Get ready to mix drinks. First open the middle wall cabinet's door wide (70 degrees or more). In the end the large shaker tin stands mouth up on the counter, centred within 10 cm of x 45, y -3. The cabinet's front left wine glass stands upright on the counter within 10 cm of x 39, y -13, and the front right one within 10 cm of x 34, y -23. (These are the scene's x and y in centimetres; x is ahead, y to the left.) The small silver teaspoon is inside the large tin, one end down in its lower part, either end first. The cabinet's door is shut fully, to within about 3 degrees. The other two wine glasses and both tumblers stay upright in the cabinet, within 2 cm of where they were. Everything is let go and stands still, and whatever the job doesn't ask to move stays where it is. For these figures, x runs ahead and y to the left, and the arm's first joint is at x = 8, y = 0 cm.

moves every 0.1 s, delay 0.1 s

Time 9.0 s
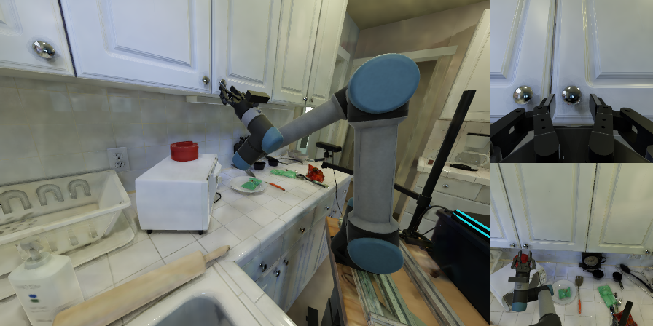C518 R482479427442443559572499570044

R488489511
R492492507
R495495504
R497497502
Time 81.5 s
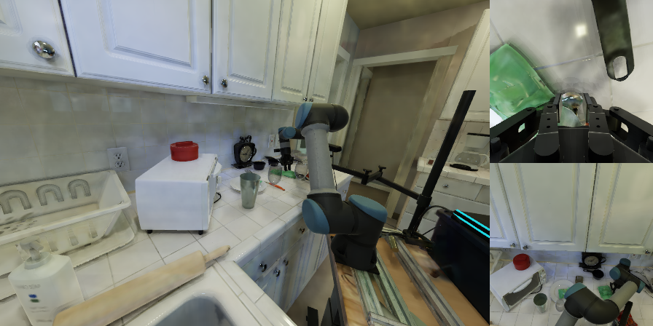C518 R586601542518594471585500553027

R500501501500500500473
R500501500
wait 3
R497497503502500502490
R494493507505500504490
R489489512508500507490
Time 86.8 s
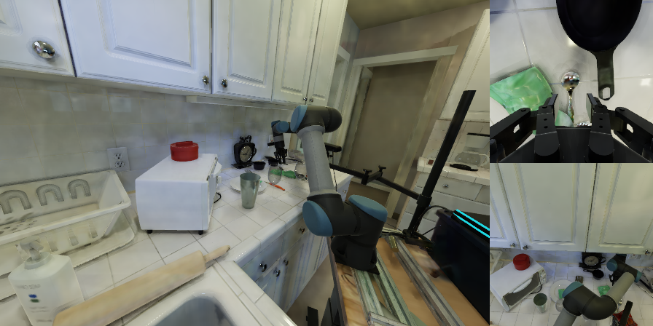C518 R577592552524595480574495567036

R498522498
R498522498
R499521498
R499520498
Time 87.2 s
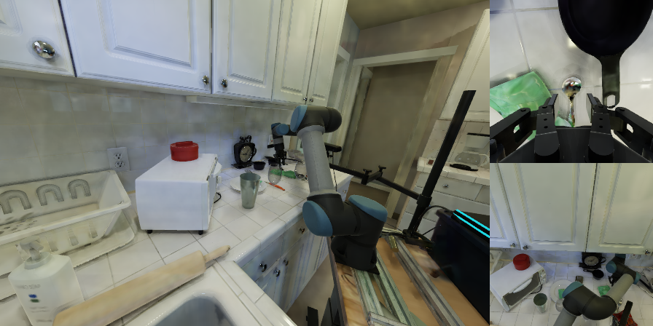C518 R577596552524595481574495567036

R498518498
R498515497
R498513497
R498509497
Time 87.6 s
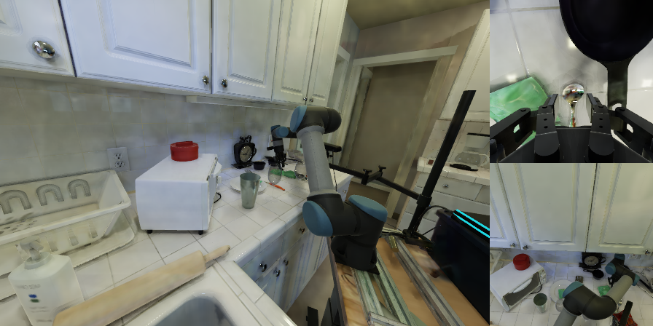C518 R577600552524595481574495567036

R498507498
R499505498
R499503499
R499503499
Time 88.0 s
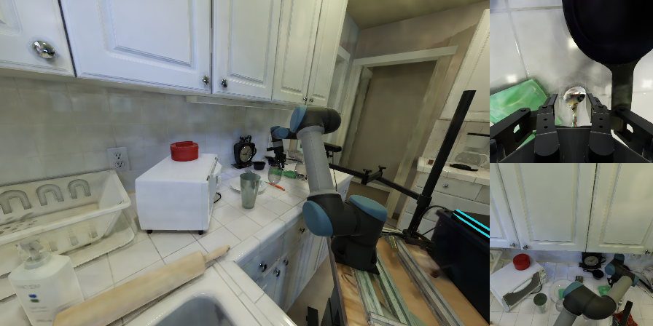C518 R576601551524595481574495567036

R499502499
R500502499
hold
hold
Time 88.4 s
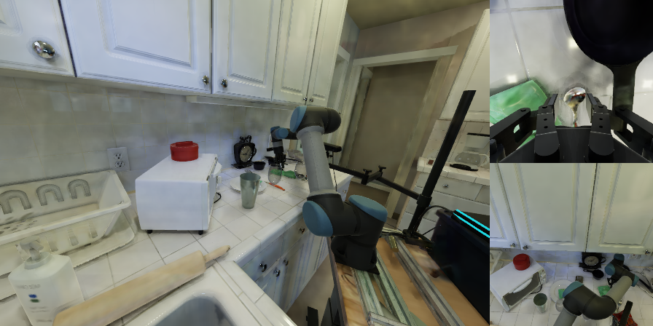C518 R576602551524595481574495567036

hold
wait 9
R501499501501500500507
R500499501501500500507
R500499501501500500507
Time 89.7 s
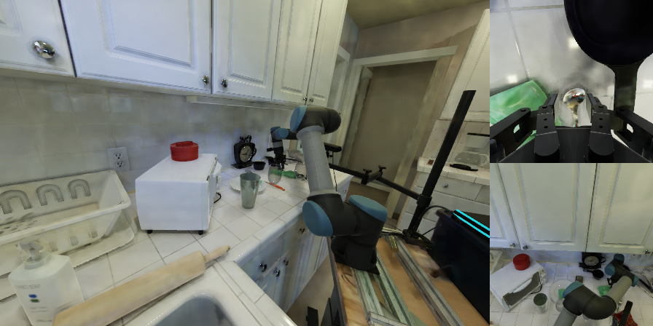C518 R576602551523595481574495567036

R500499500501500500507
hold
hold
hold
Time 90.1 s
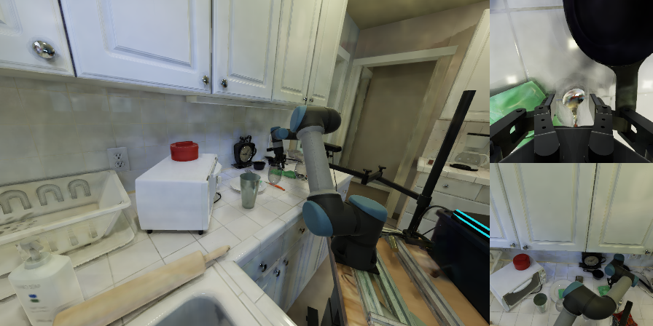C518 R576602551523596482574495567043

hold
hold
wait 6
R500500500500500500460
R500500500500500500460
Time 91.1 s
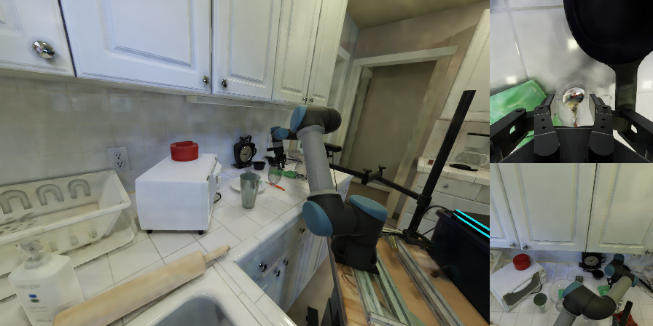C518 R576602551523596482574494567043

R500500500500500500460
hold
R500500500500500500472
R500501500500500500473
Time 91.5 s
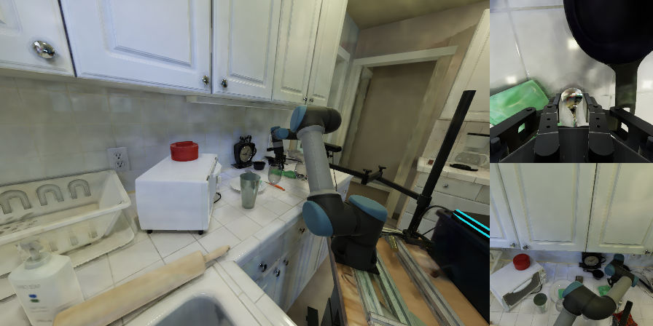C518 R576602551523596482574494567027

R500501500500500500473
R500501500500500500473
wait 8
R500498500501500501490
R499495501502500503490
R499489501506500507490
R499483501510500511490
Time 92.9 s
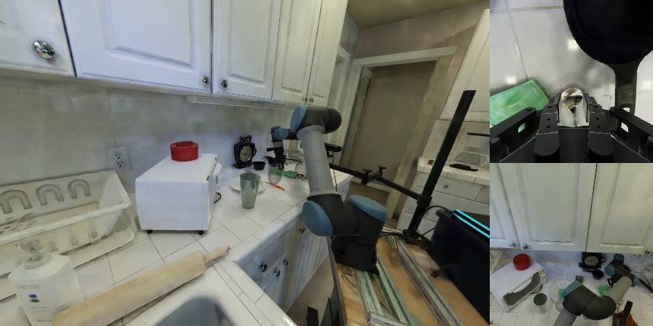C518 R576602551523596483574494567027

R499478501513500515490
R500475500515500517490
R498474501516500517490
R497475503516500517490
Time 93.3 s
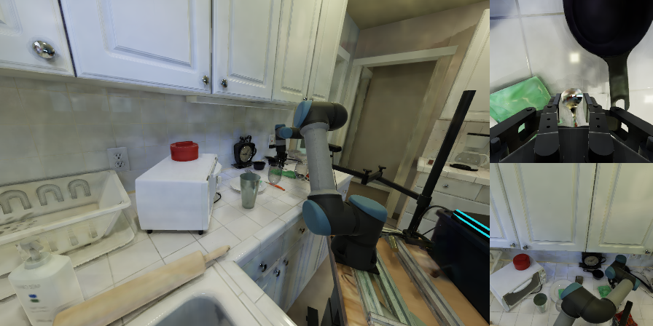C518 R576598551512599492574496567027

R491479508512500513490
R486483513508500509490
R485477510505500505490
R486470506502500503490
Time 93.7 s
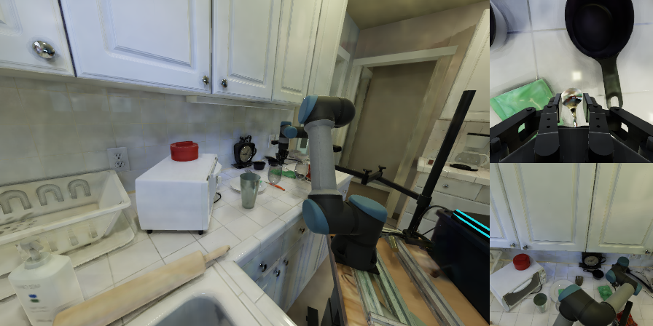C518 R575593553501600502575498566027

R486461496502501502490
R487455487503502502490
R487451468505505504490
R487450451508507506490
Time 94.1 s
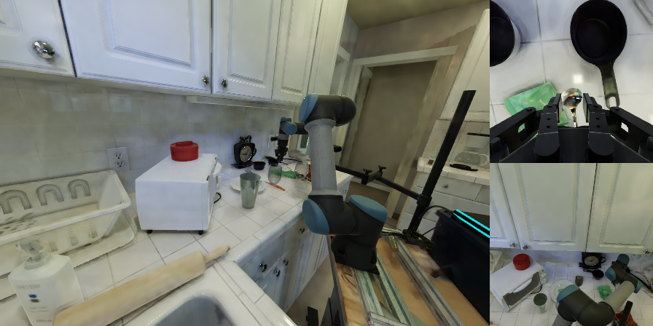C518 R572586552499600504576498565027

R486451436510510508490
R486452426512511510490
R483453421513512510490
R480454419513512511490
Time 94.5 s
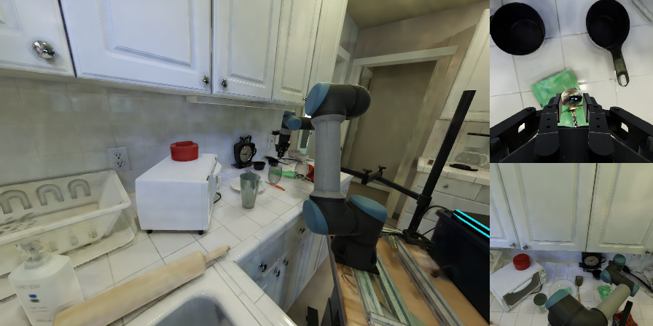C518 R569574539494599512580498560027

R474455419513512510490
R468457420514511510490
R461459422514510509490
R455460424514509508490
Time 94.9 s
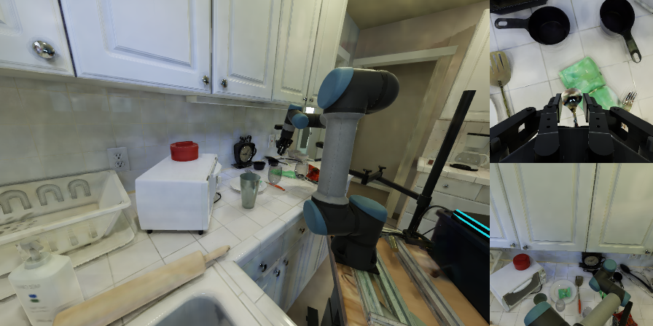C518 R564563520488596523586499551027

R449462426514509508490
R445463428514508507490
R443464429514508507490
R442464430515507507490
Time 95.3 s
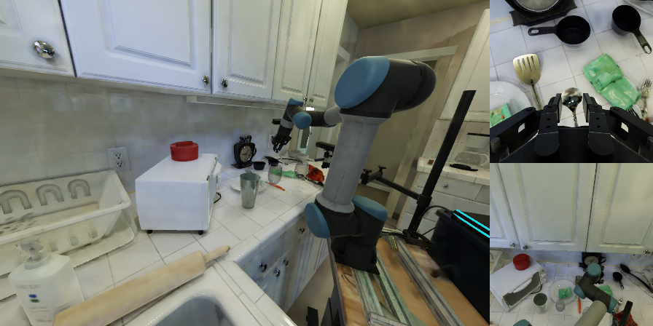C518 R552554502484592535590499544027

R441465431515507507490
R441465431515507507490
R443466429515507506490
R444467427514506506490
